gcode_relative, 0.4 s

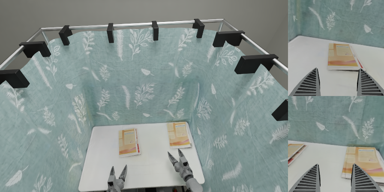R 446 -194 148, 90 17 -39, 19 -98 1, 77. L 368 230 129, 91 -7 -42, -1 -99 15, 93. Camera -44 45 1291, 70 -3 -71, -6 -100 -2

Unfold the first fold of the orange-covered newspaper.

T1 G91 G1 X41.5 Y38.7 Z-11.8 A0.7 B1.1 C4.9 S54.7
T2 G91 G1 X12.7 Y-14.0 Z-10.7 A4.4 B0.7 C-4.5 S77.6
